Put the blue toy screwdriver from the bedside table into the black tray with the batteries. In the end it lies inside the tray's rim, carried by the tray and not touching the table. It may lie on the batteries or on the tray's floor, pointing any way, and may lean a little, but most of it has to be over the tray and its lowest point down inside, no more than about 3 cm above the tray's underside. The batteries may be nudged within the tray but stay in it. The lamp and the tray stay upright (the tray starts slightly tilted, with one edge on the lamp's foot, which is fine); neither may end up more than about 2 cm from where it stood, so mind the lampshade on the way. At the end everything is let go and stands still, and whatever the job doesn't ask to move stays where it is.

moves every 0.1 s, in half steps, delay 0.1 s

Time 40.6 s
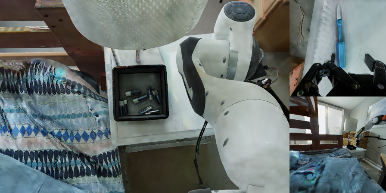C577 R557735318507598482406500466062e538609228

R532510502487492487487
R529510499489494487492
R528506495492494488492
R525504494492496488500
R525500492492498490500
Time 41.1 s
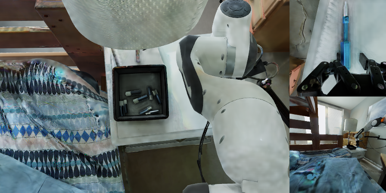C577 R559738319509598480407501463048e539614230

R523502492492498490489
R523506492494498489489
R522506491494498489460
R524508490494498489463
R523508488494498489464
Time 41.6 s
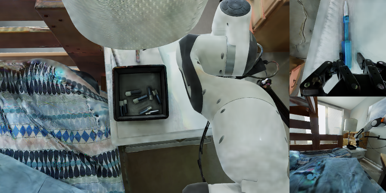C577 R558738320509598480407500462027e539615230

R527504487494500487473
R529504486494500487478
R527504487494500487478
R525504487494500489478
R523504488494500489490
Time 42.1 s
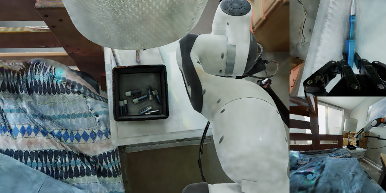C577 R559738320509598480407501462022e539615230

R523504486494500489490
R523504488494500489490
R519504487494500489490
R513504489495500491490
R508504491496502493490
R504504494496502495490
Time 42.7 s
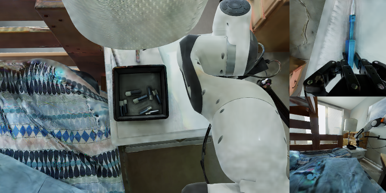C577 R561738319512597478408503461022e538615230

R504504494
R504504494
R504504494
R504504494
R503504495
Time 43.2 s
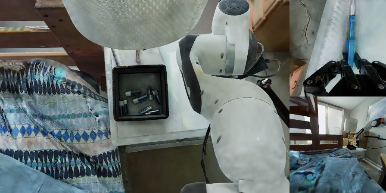C577 R561738319513597478408503461022e538616230

R503504495
R503504495
R503504495
R501498496500504500490
R498492494
R489484491502502506490
R477474487506498511490
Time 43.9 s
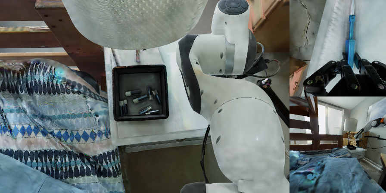C577 R561738319513597478408504462022e538615230

R462468475509490514490
R448460464514480518490
R436452452517466520490
R428446442519458519490
R429438433518450517490
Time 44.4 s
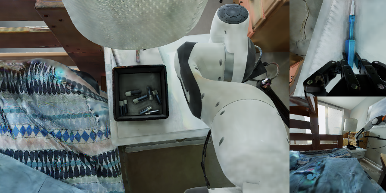C577 R557737316510598484413501451022e537607227

R433436430517448513490
R436434428516446510490
R439434430515444508490
R440436433513442506490
R441436435512442504490
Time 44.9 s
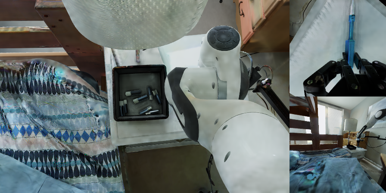C577 R548732307510599494432502427022e536592221

R441436442511442503490
R441436444511442503490
R438436447511442501490
R439436449509442501490
R438436451508444499490
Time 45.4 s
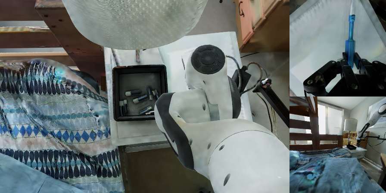C577 R540727300512599500460505409022e534583215

R439438455508444499490
R438438457508442497490
R434438459508442497490
R432440461507442496490
R429440462507442496490
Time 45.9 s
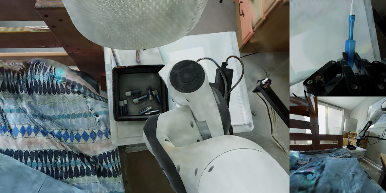C577 R532722295516599506492507401022e531576210

R427442465505442496490
R426442467505442496490
R424444473505444496490
R420446476504444494490
R413448480504442494490
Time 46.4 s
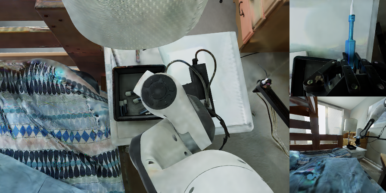C577 R521717292519597511525506403022e527572205

R408452484504442492490
R400458491504444492490
R401462495502448493490
R419466497503458495490
R432472505501466496490
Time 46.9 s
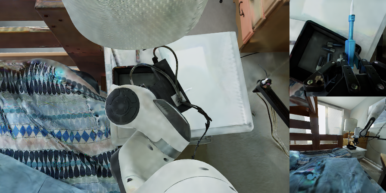C577 R505715292520596519553505416022e522571203

R444478510501474496490
R449484512501478496490
R451490512501482497490
R454492509501484497490
R462490506500486500490
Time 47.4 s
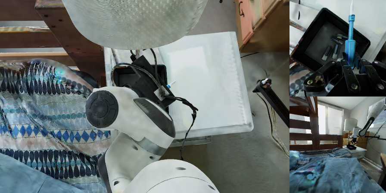C577 R498714294521595522562504422022e519572204

R466490505500488500490
R466488507500488500490
R466488507500490500490
R464490506500490500490
R468488504500490500490
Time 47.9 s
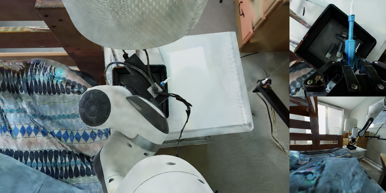C577 R496715296522595522564503424022e518574205

R473488501500492500490
R476486497501492502490
R480484496501494502490
R482482496501494502490
R480482496501494502490
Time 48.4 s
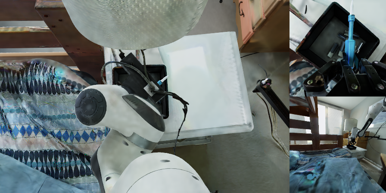C577 R494716296522595523565503424022e517575206

R484482495501494502490
R490484495
R496486495
R503488495
R504494492
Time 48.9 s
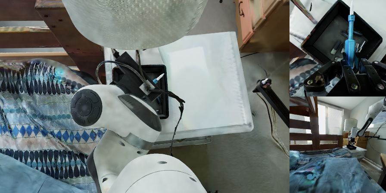C577 R491714297521595524568504426022e517575205

R505498490
R505500490
R504502494
hold
hold
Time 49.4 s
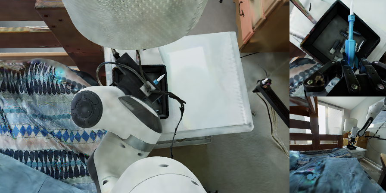C577 R492714296521595524568503426022e517574205

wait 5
R495508504501496502490
R492516507501494502490
R489536510503482503490
R485550513504474505490
R485554513504476505490
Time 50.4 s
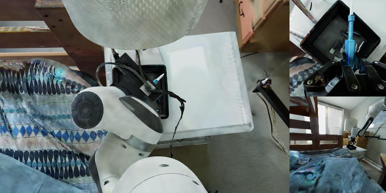C577 R491715296519595525572504430022e517575205

R492558513504482505490
R493552517503486503490
R494546519503490503490
R492538520503492503490
R492534521503494503490
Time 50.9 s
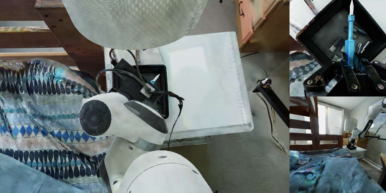C577 R491722296516595526577505436022e517578208

R493534523505496503490
R493534523
R492532521
R490532520
R490530520
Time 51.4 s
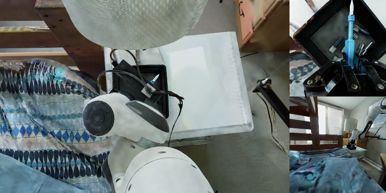C577 R491725296516595527578505437022e517580210

R490526520
R489522518
R491518518
R491516518
R491516518
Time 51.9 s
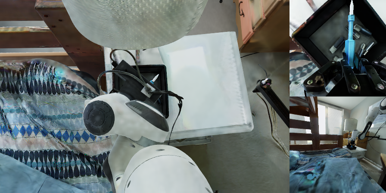C577 R491726297515595527578505437022e516581211

R490516516
R492516513
R492514509
R496508506
R499502504
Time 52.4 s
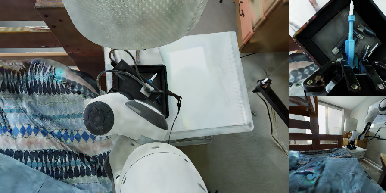C577 R490728298515595529578507437022e515583212

R501496502
R502494499
R501496497
R503496495
R503496495
R503496495
R503496495
R503496495
R503496495
R503496495
R503496495
R503496495
R501496497
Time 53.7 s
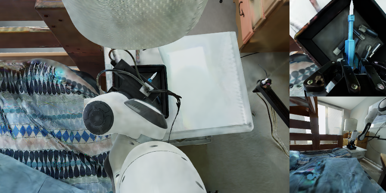C577 R490728299515595529578507437022e514583212

hold
hold
hold
hold
hold
R500502500498500501515
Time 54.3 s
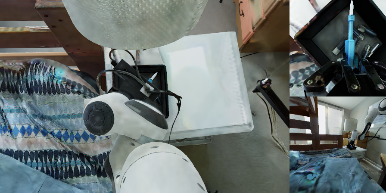C577 R490728299515595529578507437022e515583212

R500502500498500501515
R498488494498500501515
R495476491498498501509
R489442480
R486414471
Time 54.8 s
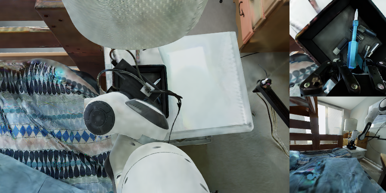C577 R489726299514595529577508437037e516580210

R487386460497500497536
R488370451496500495536
R493388452496500495540
R498412456494498496539
R503450465495498497530
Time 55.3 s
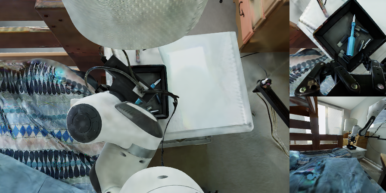C577 R485706294514594531577509437067e519570201

R507480477493500498521
R508498485493500498512
R507506489493500498500
R504504492495500497500
R501502496
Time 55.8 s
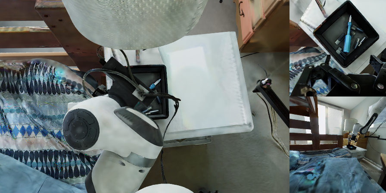C577 R486703291514594530577509437088e520566197

R499502496
hold
hold
R499498504
R499498504
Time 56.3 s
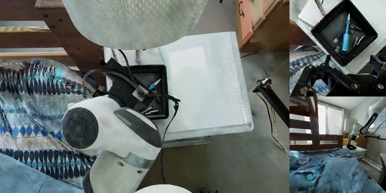C577 R486703290515595528577507437088e520566197

R499498504
R499498504
hold
hold
hold
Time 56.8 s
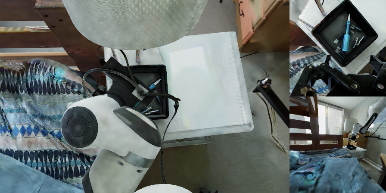C577 R486703291515595529577507437088e520566197

hold
hold
hold
hold
hold
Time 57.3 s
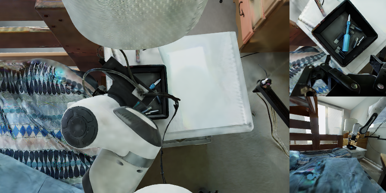C577 R486703291515595529577507437088e520566196

hold
hold
hold
hold
hold
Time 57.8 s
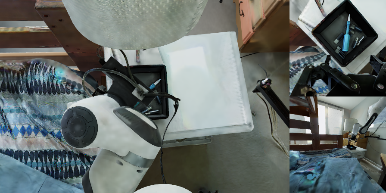C577 R486703291515595529577507437088e520566196

done
